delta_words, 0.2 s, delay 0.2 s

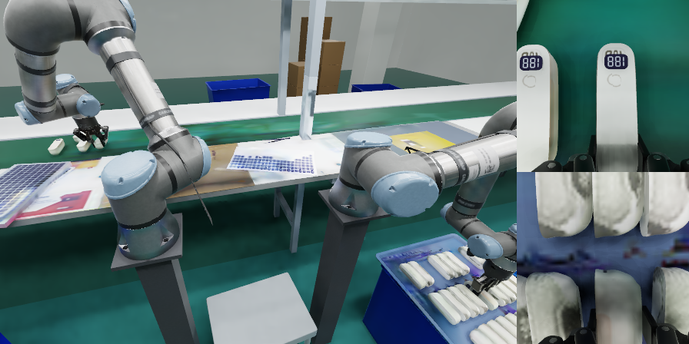R 853 889 563, 0 100 0, 96 0 28, 41. L -732 486 1029, -8 95 29, 97 0 25, 34. Camera 511, 0 53 85, 100 0 0

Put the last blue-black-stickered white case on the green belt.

R left 1 up 4 tipaway 0 close 41 L down 8 tipaway 0 close 34
